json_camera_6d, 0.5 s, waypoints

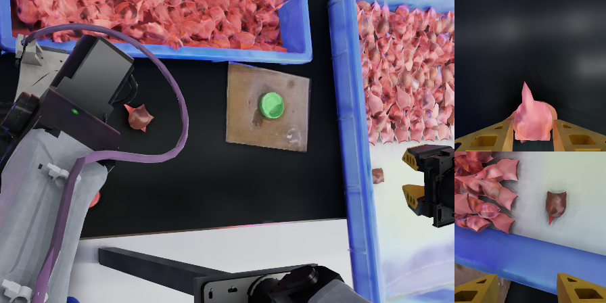R 274 33 819, -39 -19 90, 9 97 24, 37. L -241 -21 652, -48 -7 87, 87 8 49, 23. Camera 708, 49 -8 -87
{"right": {"position": [0.274, 0.033, 0.819], "rotation": [0.918, -0.174, 0.356, 0.091, 0.967, 0.239], "gripper": 0.037}, "left": {"position": [-0.241, -0.021, 0.652], "rotation": [0.103, -0.995, -0.018, 0.870, 0.081, 0.487], "gripper": 0.023}}

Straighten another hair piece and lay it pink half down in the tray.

{"right": {"position": [0.149, -0.014, 0.706], "rotation": [0.881, -0.474, 0.002, 0.228, 0.427, 0.875], "gripper": 0.037}, "left": {"position": [-0.217, -0.027, 0.614], "rotation": [-0.009, -0.987, -0.161, 0.948, -0.059, 0.312], "gripper": 0.019}}
